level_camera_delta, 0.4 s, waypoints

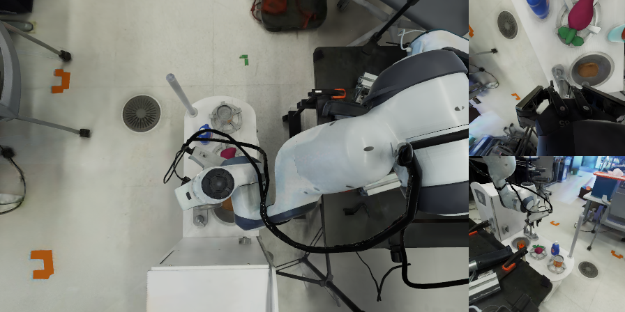R -121 882 -4, -25 97 -4, 91 22 -35, 30. Camera 1035, 0 99 13, 100 0 0

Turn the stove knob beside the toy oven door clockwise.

R514497505501504495499
